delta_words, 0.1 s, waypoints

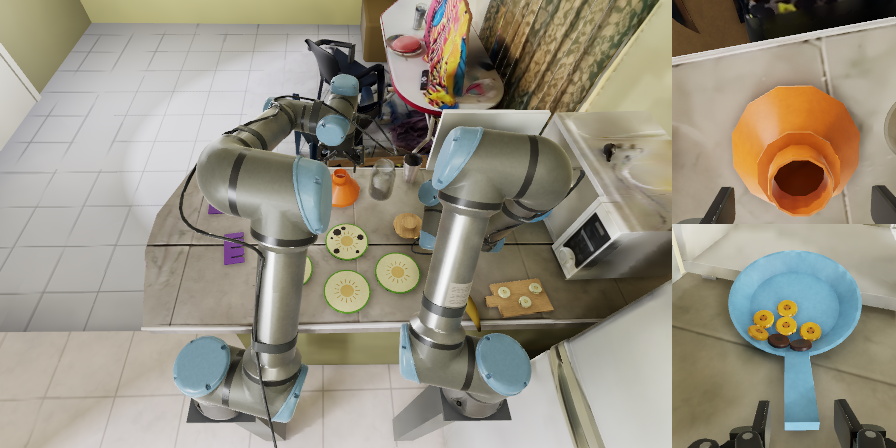R 513 956 714, 80 57 20, 30 -8 -95, 46. L 27 883 832, 0 100 0, 99 0 -15, 87. Camera 997, 1 82 57, 100 -1 0

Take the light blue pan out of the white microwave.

R right 7 down 6 away 2 tipaway 0 close 1 L right 0 tipaway 0
